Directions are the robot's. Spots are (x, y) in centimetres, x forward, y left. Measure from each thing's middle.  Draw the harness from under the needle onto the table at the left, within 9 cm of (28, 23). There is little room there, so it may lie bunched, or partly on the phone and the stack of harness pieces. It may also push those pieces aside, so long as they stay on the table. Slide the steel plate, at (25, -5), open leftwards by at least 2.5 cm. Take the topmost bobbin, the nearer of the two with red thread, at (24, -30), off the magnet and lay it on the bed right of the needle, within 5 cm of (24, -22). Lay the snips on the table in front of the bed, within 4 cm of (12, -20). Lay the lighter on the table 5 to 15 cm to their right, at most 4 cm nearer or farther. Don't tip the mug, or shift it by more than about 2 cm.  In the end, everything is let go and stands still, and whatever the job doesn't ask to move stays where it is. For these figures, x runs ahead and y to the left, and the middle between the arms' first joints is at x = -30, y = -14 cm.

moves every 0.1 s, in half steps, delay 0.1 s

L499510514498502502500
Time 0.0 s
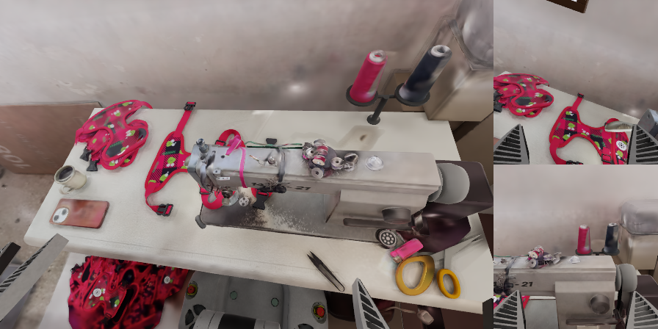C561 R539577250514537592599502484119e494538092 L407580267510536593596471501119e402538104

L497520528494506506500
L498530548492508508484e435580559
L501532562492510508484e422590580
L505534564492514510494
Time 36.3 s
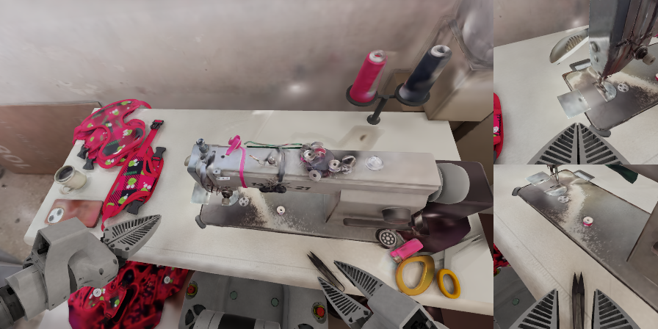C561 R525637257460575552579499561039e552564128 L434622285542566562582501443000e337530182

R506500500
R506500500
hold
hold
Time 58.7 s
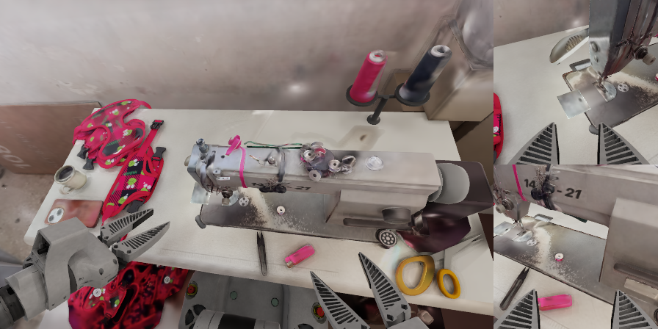C561 R527620259477563574595499530086e526565114 L434622285542566562582501443047e337530182

done
